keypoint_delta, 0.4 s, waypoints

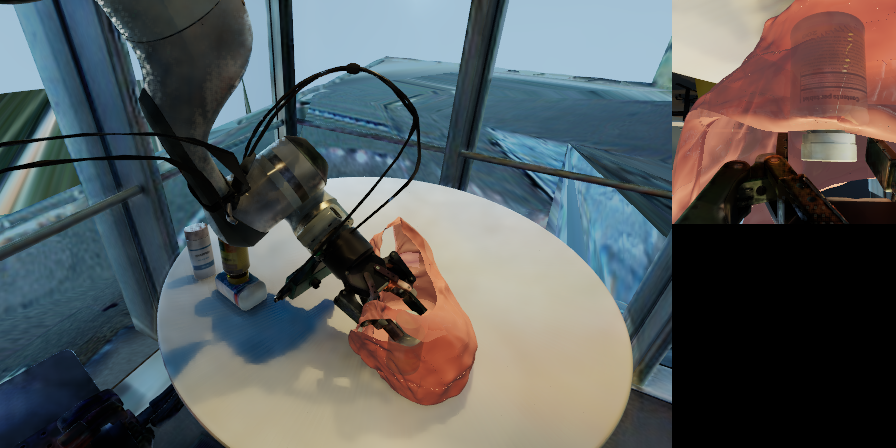R 113 431 414, 66 47 -59, 66 0 75, 60. Camera 525, 1 53 85, 100 -1 0

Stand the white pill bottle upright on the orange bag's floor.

R488409526503500504497500497
